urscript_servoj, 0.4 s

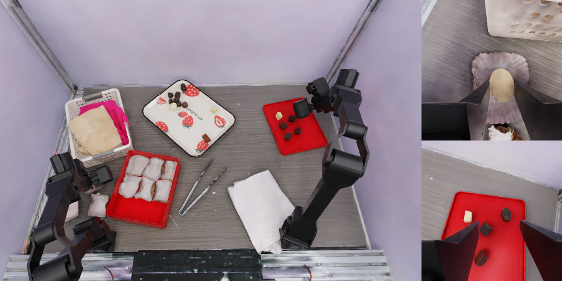R joints -22 112 85 -31 -24 -37, 473 -423 132, 60 20 -78, 36 -93 4, 50. L joints 24 60 23 -27 2 -1, 206 390 27, 41 14 -90, 41 -91 4, 24. Camera -115 -48 920, 48 0 -88, -1 -100 0
servoj([-0.3889, 1.9592, 1.4827, -0.5446, -0.4195, -0.6532]) # right
rq_move(107) # right
servoj([0.4211, 1.0522, 0.3960, -0.4733, 0.0405, -0.0187]) # left
rq_move(185) # left

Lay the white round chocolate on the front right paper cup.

rq_move(212) # left
